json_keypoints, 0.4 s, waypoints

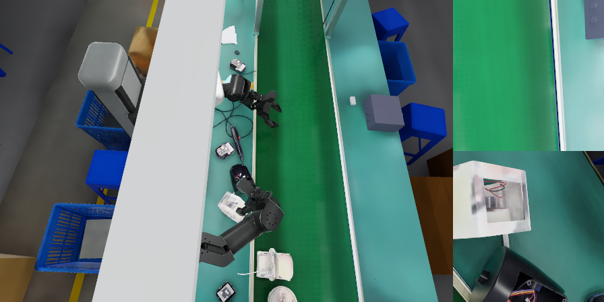R 282 -270 204, -30 22 -93, 59 81 0, 92. L 481 223 138, 80 -14 -58, -17 -99 1, 92. Camera 214 -514 1368, -3 39 -92, 100 7 0
{"right": {"points": [318.3, -295.9, 315.6, 249.2, -315.0, 204.2, 315.2, -224.1, 204.2]}, "left": {"points": [384.4, 239.6, 208.0, 471.2, 167.6, 138.4, 489.8, 278.5, 137.6]}}

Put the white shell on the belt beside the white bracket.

{"right": {"points": [305.5, -284.9, 308.6, 236.7, -307.2, 197.5, 298.4, -213.3, 197.3]}}
